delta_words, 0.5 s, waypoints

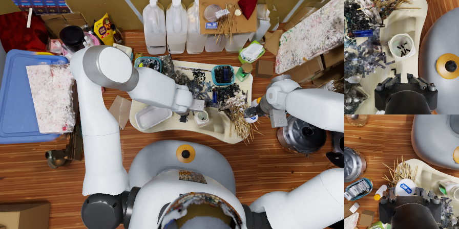R 350 960 225, 0 100 0, -99 0 -11, 56. L 69 1075 244, 14 99 -2, -14 0 -99, 18. Camera 1128, 0 97 24, 100 0 0

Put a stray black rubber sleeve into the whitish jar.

R right 0 tipaway 0 close 41 L left 1 down 25 away 30 cw 4 tipright 4 close 1
